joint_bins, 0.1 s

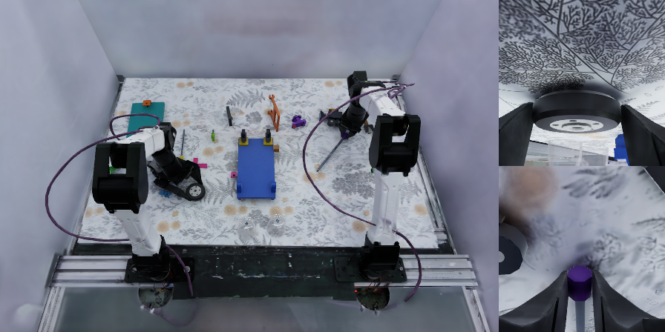R joints 0 134 111 -55 9 38, 478 -314 16, 20 -17 -96, -63 -77 0, 16. L joints -1 105 62 -56 13 -59, 255 233 15, -14 -22 -97, 85 -52 -1, 63. Camera -194 36 937, 50 1 -86, 0 -100 -1

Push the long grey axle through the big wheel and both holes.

128 125 130 122 129 131 0 128 128 128 128 128 128 64
